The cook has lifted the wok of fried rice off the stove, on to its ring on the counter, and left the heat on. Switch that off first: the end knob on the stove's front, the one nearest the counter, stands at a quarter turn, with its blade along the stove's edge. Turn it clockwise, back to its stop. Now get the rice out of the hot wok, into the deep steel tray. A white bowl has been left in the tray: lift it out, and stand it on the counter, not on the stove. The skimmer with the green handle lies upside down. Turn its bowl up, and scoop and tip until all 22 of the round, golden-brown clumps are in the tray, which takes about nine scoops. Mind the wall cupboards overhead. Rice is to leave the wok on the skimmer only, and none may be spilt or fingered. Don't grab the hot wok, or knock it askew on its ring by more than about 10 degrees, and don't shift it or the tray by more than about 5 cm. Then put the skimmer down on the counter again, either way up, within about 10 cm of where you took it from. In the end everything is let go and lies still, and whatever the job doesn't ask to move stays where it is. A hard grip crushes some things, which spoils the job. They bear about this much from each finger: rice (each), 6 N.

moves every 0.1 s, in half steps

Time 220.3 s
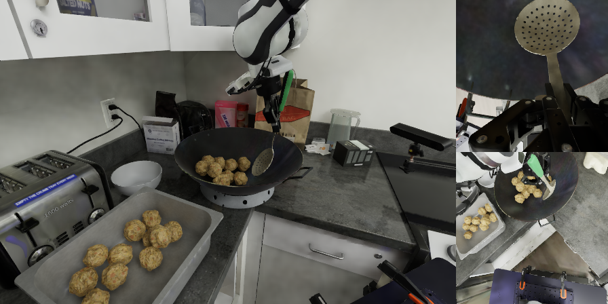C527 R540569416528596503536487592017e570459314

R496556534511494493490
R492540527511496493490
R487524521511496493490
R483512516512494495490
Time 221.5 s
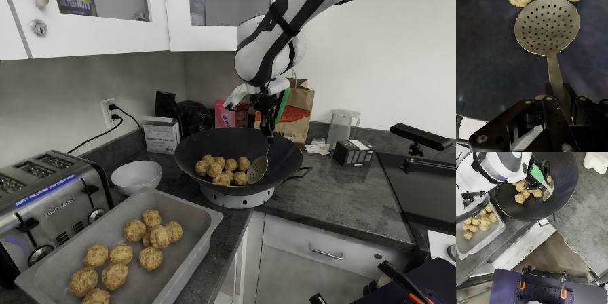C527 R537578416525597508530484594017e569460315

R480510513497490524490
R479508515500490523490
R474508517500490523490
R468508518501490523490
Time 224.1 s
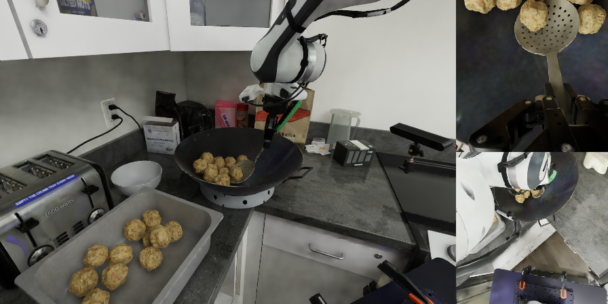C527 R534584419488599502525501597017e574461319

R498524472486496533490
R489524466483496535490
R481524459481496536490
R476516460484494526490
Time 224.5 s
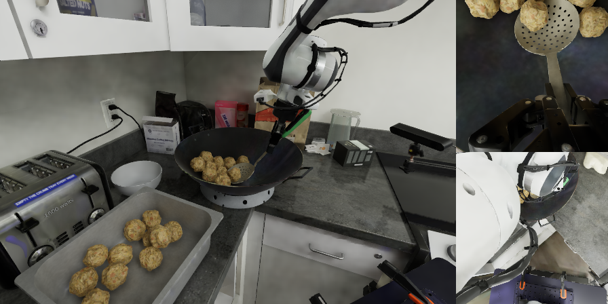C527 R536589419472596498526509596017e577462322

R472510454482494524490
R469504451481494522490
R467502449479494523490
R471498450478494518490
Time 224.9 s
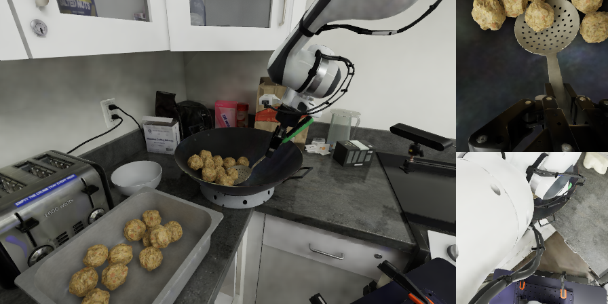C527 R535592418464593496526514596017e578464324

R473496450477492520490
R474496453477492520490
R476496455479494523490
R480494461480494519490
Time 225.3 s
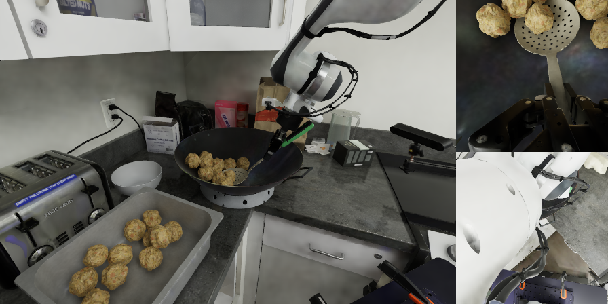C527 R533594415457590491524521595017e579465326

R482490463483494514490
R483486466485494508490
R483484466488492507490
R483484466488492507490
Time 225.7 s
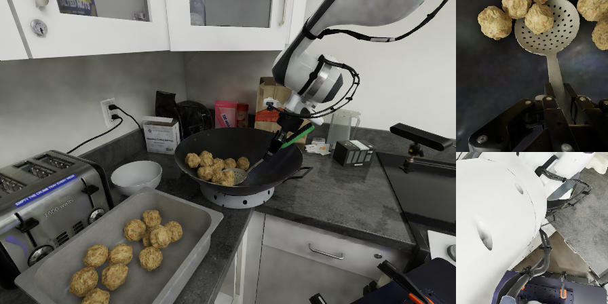C527 R533594415454588490523523595017e580465327

R485484466488494507490
R489486467488494507490
R494488471489496503490
R497492474491496502490
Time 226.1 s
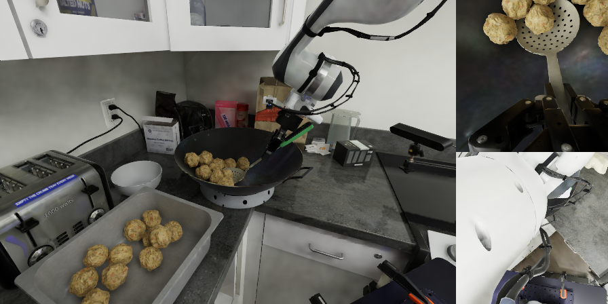C527 R531593414452587487521526594017e580465327

R499496475494496500490
R499500477494498500490
R499502477
R498504479
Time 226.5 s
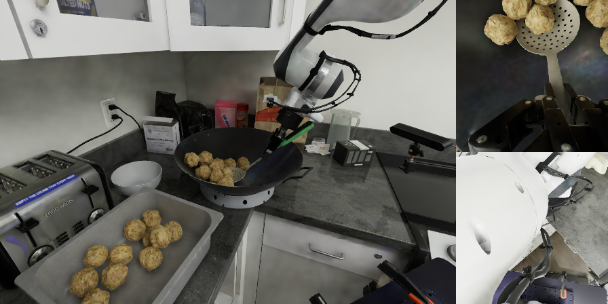C527 R531592413452586486521527594017e580465327

R500504479
R499506481
R499506481
R499506481
R499506481
R499506481
R499506481
R497504491512492495490
R493502502526486489490
R491502502525486493490
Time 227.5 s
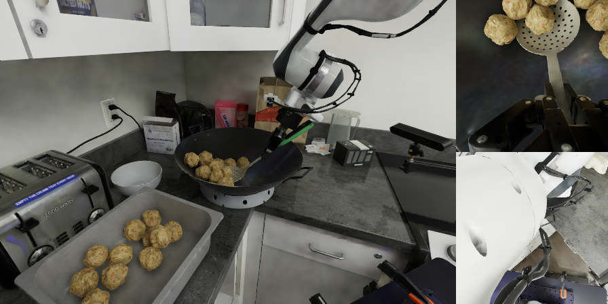C527 R531591413452587487518525595017e580465327

R490502497520492496490
R486506490507502506490
R482508482498510514490
R483508480497512518490
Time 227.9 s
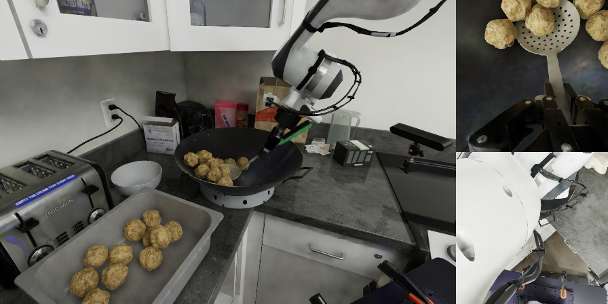C527 R528590413448585490517522596017e580464325

R487504481495510515490
R494496486497506512490
R497486491500502508490
R498476493500502508490
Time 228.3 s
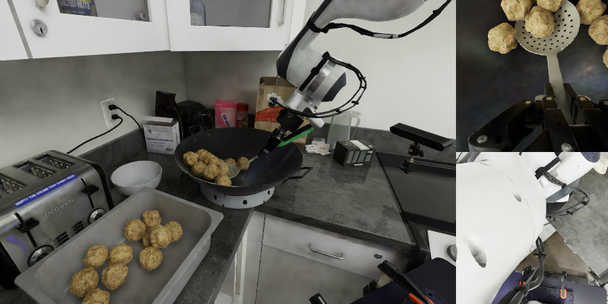C527 R527590412443581489518525595017e581464325

R499470496502502509490
R503462497502502509490
R506458500503504509490
R508452502504504507490
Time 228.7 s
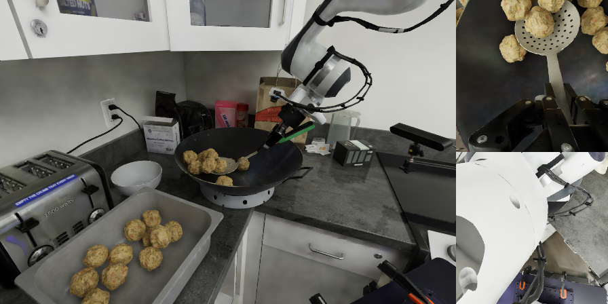C527 R526584410438578488515527595017e582462323

R511448505505506506490
R520464516503504503490
R529484523
R535500529502502499490
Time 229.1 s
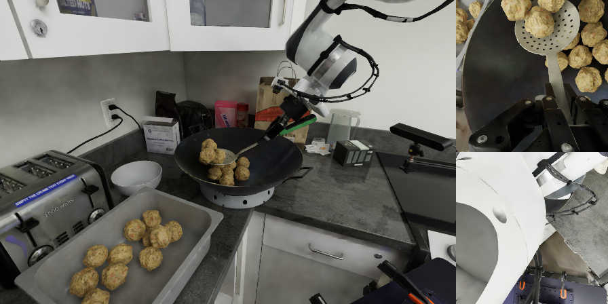C527 R526578410436575488513527595017e583461320

R536512534
R535516537
R534520539503502497490
R532522541
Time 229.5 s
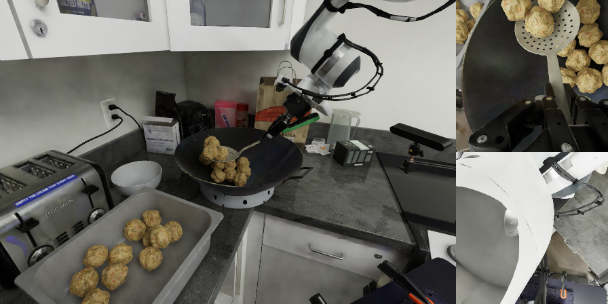C527 R528577412434574488512526596017e584461321

R534524541501500496490
R531524536
R528524531
R527526529502502492490
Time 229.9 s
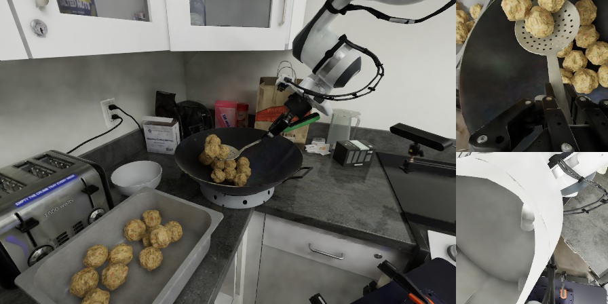C527 R529577414433573487511527596017e585462323

R526526524502502492490
R524524524502502492490
R524524524502504492490
R523522521502504492490
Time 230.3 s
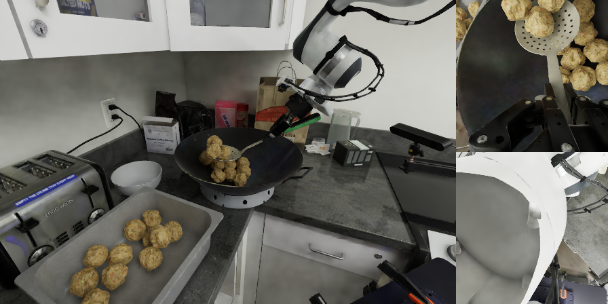C527 R531578415434574487511526596017e585462323

R515518519502504494490
R506512514
R500506508
R497502503
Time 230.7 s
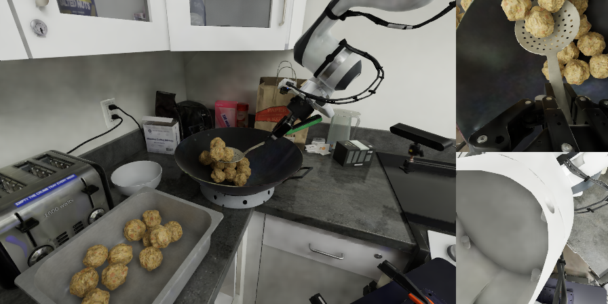C527 R533580417435575488512525596017e585463325

R496498499
R497498497
R497498497
R499496496
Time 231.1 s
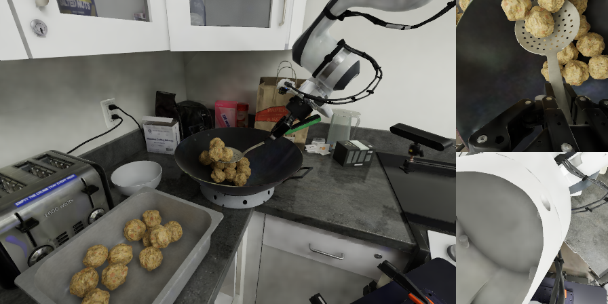C527 R532580417435575489513525596017e585463325

R501496496
R503496497
R503496497
R503496497
R503496497
R503498497
R503498497
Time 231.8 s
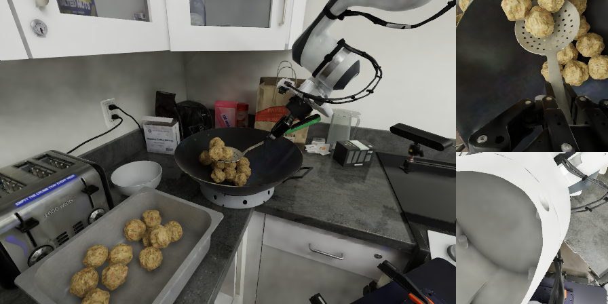C527 R532580417435575489513525596017e585463325

R501500496
R502500494
R502500494
R502500494
R501500496
hold
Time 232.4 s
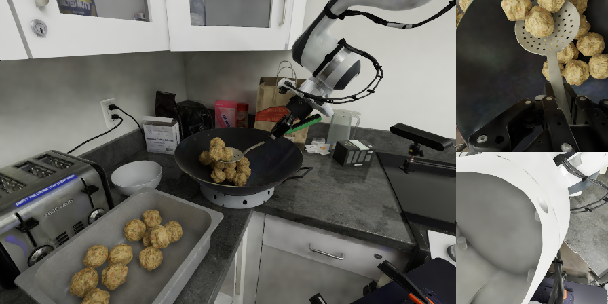C527 R532580417435576489513525596017e585463325

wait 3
R495486496493496504490
R490470491485492508490
R480454482482484511490
R471440477480480513490
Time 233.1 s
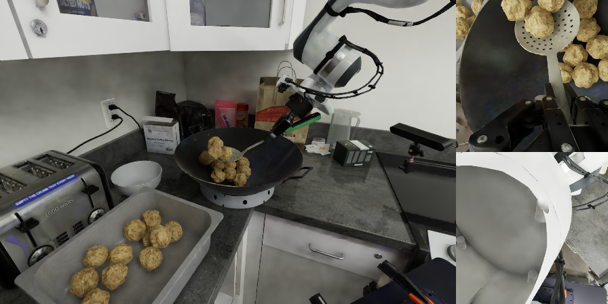C527 R531576414434573482509531595017e585463324

R458440465485474510490
R449444454488468507490
R441450445492466506490
R431462436494464505490
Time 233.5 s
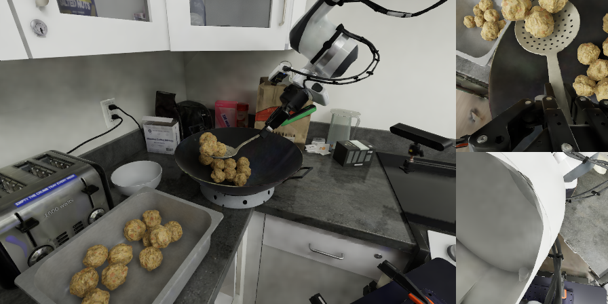C527 R525569407436571470495535593017e584462323

R429470431494464505490
R429478429497464503490
R432486426497464503490
R437492423499464504490
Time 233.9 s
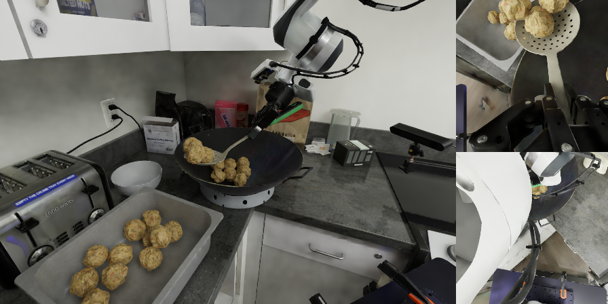C527 R515567396442570459480537591017e581461322

R440496422498464506490
R443500416498466506490
R446502413498466506490
R449504412498468506490
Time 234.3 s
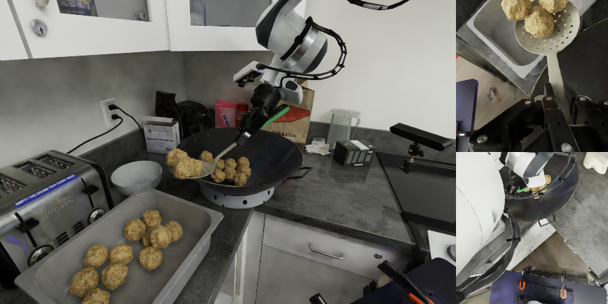C527 R507567386448570451468537587017e578461321

R449504410501468504490
R452506409501470504490
R452506409501470504490
R454510409503472505490
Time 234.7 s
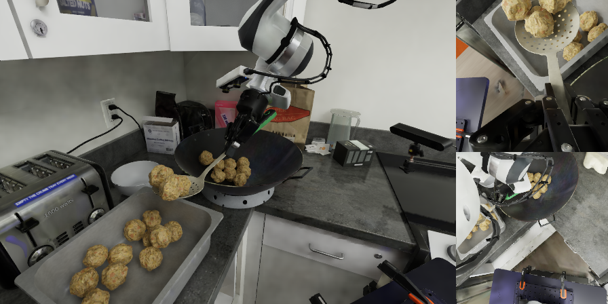C527 R499569371457570443455538581017e575460318

R456512410503472505490
R459516413505474504490
R458522417508476502490
R458526417508476500490
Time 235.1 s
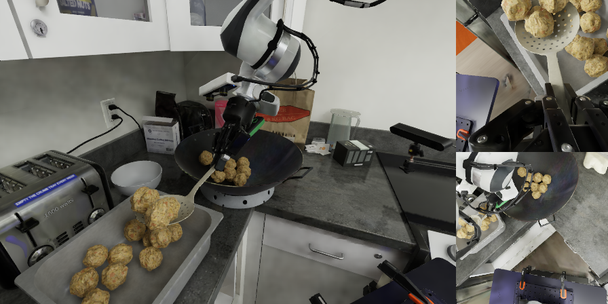C527 R493571358464570439446538575017e572459315

R460526424506478500490
R459536427502480492490
R457546433498482485490
R463542449496486484490
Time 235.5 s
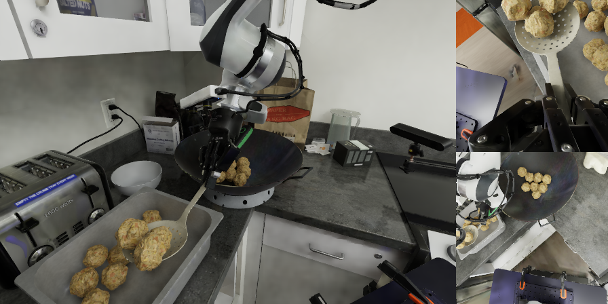C527 R489576346475573436441541570017e569459313

R461544463491492481490
R462546474488496478490
R464544487483504474490
R462540493479508473490
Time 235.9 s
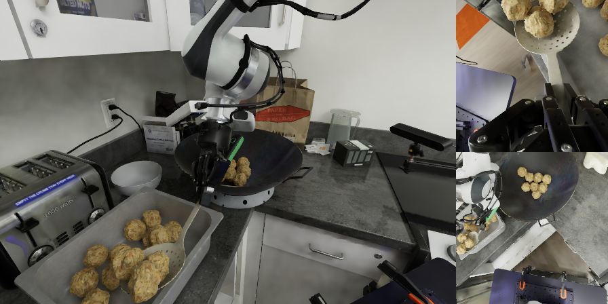C527 R486581340485573434447550568017e565461316

R466532494473514473490
R472524496471516473490
R476516497469518472490
R478512498469520470490
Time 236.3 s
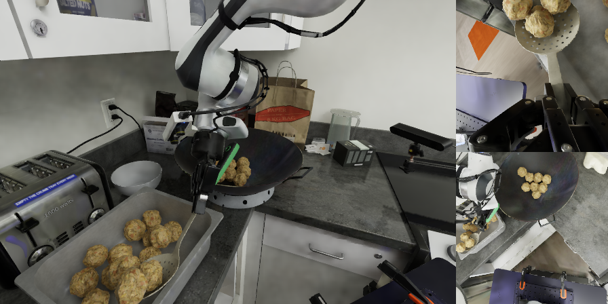C527 R485585339489568428462565566017e562466322

R476506497471520471490
R474502496471520471490
R473496494471522471490
R469492493473522471490
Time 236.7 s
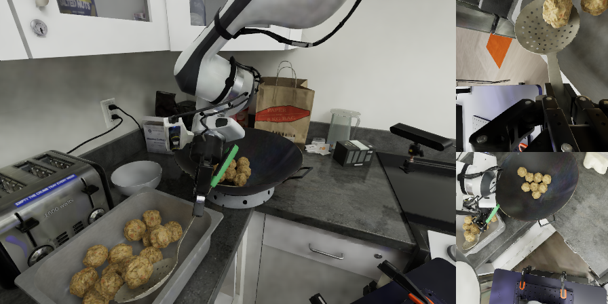C527 R484586337491562422482576563017e560470326

R465488492473524471490
R465486492474526469490
R463484491474526469490
R463484491474526469490
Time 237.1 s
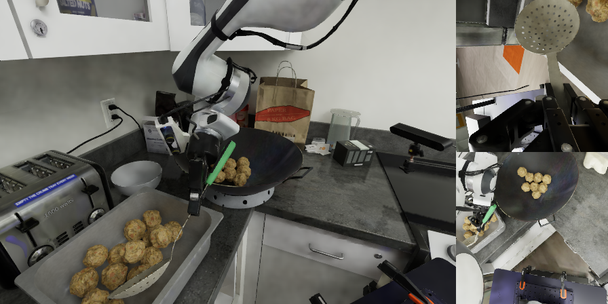C527 R483583336491556418503582556017e559471327

R463482491474524469490
R464478489474524469490
R462468489472522469490
R462460489472522469490
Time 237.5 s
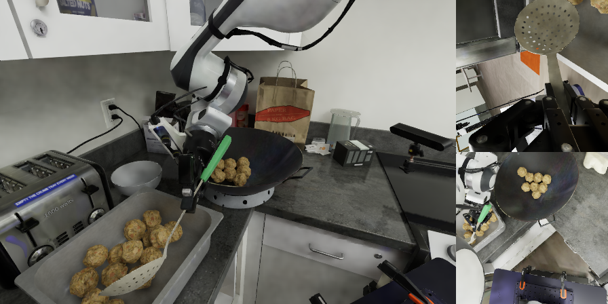C527 R480578334490550414524585547017e558472328

R461444491470520468490
R462432495470518468490
R467450499477512481490
R472472504482508490490
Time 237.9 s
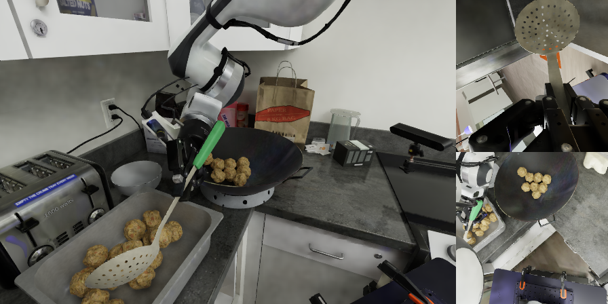C527 R478569332490543410541584536017e557473328

R478492504488504499490
R480502503489502501490
R480504503491502502490
R480504503491502503490
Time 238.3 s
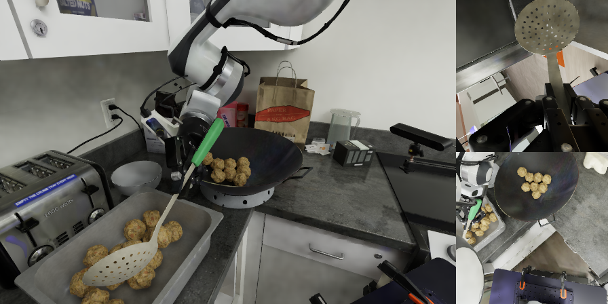C527 R477568332490542410542584534017e557473328

R482506503491500502490
R486504504493500502490
R493504504
R497500503
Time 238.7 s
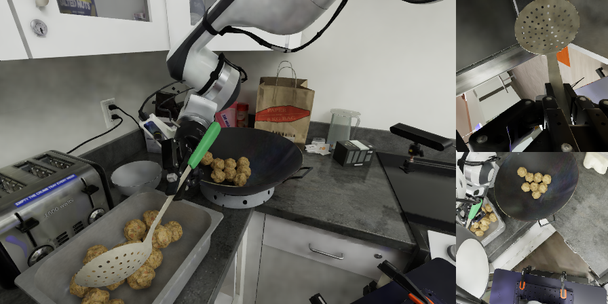C527 R475569332489538408542585531017e555476330

hold
R502494501
R502494499
R503496497
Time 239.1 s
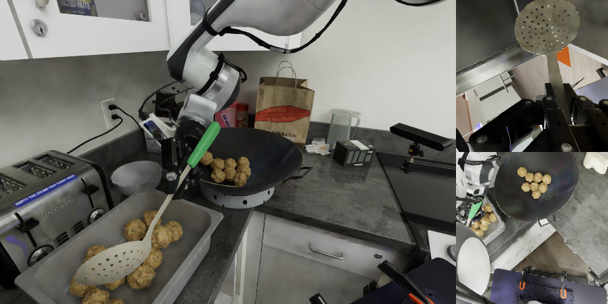C527 R475569333489538408541586531017e555476331

R503498497
R503498497
R503498497
R503498497
R503498497
R504500495
R506500495
R506502495
R503502497
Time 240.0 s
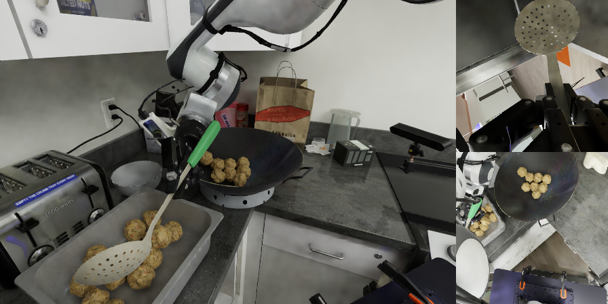C527 R475569333490538408541586531017e555476330

hold
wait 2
R499502502
R499502504
R517506528514502496490
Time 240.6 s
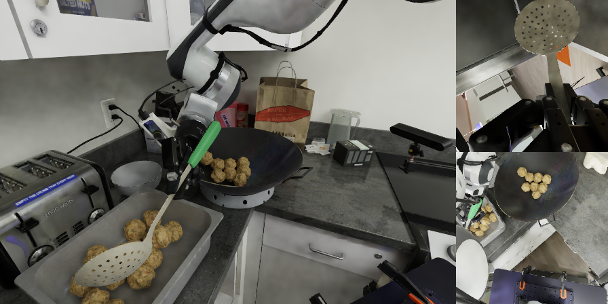C527 R475569332490538408542586531017e555475330

R533510551523504492490
R549502575534504489490
R557492584539506489490
R547488566533504489490
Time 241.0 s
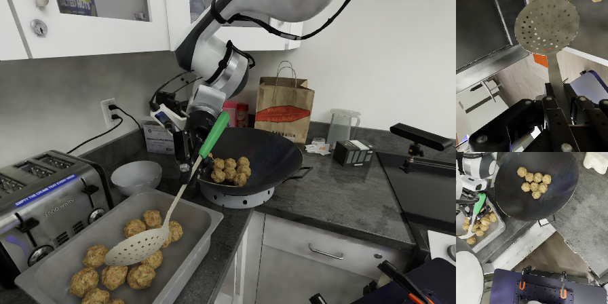C527 R480569341489548413544581539017e557473328

R550468571534506491490
R553454580538508492490
R561436597543510494490
R566420609545512495490
